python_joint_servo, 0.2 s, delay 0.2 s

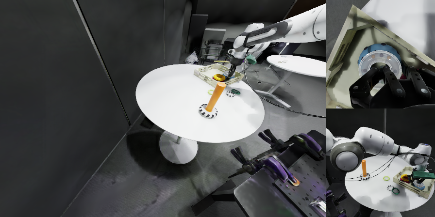R joints -21 74 -2 -43 3 115 -59, 731 -302 28, -2 1 -100, -60 80 2, 32. Camera 278 509 437, 63 -29 -72, -42 -91 1
arm.servo_j([-0.375, 1.284, -0.033, -0.743, 0.049, 2.004, -1.031])
arm.gripper.move(0.032)

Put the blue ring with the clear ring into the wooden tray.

arm.servo_j([-0.375, 1.289, -0.033, -0.749, 0.049, 2.037, -1.030])
arm.gripper.move(0.000)
